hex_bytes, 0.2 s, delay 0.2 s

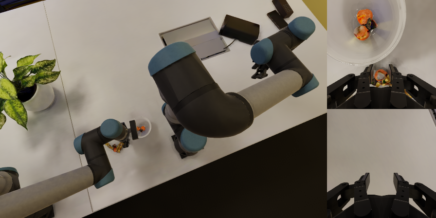R 455 721 405, 1 100 0, 19 0 98, 46. L -204 916 108, 1 100 0, 23 0 -97, 30. Camera 941, 0 96 28, 100 0 0

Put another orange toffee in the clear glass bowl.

80080080080080080075F8188107F6800800800A49
